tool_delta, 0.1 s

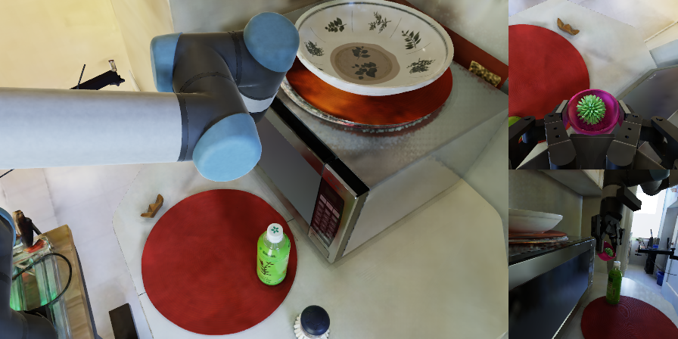R -42 560 523, -23 93 27, 6 -27 96, 55. Camera 850, 0 79 61, 100 0 0

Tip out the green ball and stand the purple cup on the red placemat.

R451490438504481482460
